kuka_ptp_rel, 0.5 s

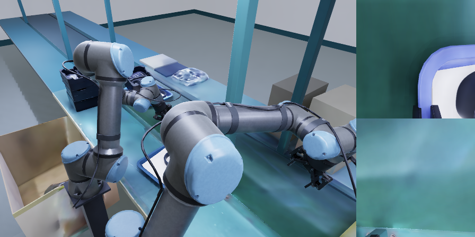R joints -106 -113 -81 -82 112 -10, 594 -415 223, 5 37 -93, -13 -92 -38, 87. L joints -55 -112 -121 -21 77 -57, 575 383 46, 37 0 -93, 93 1 37, 11. Camera -140 -644 905, 51 65 -56, 79 -62 0

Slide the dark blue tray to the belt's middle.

R: GRIP(87.6)
L: PTP_REL {A1 2.86, A2 -0.81, A3 1.44, A4 -1.17, A5 -0.69, A6 2.41}
L: GRIP(0.0)
